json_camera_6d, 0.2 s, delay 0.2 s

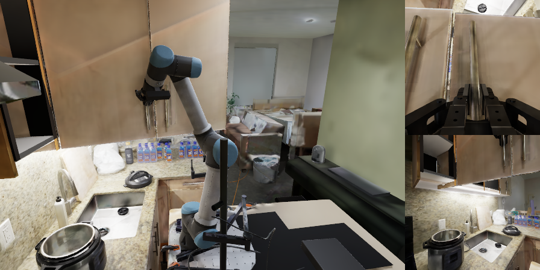R -249 -150 967, -39 43 81, -87 13 -48, 12. Camera 1042, 0 -96 -28
{"arm": {"position": [-0.249, -0.150, 0.967], "rotation": [0.315, 0.893, -0.323, -0.866, 0.130, -0.484], "gripper": 0.012}}

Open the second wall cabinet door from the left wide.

{"arm": {"position": [-0.246, -0.149, 0.968], "rotation": [0.323, 0.890, -0.322, -0.865, 0.139, -0.482], "gripper": 0.032}}
